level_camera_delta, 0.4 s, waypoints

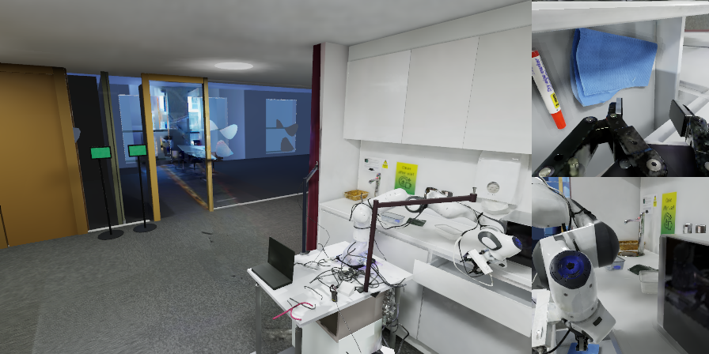R 1204 898 1533, -26 76 59, -33 -65 69, 55. Camera 862, 0 22 98, 100 0 0

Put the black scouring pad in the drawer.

R490379558485496491499
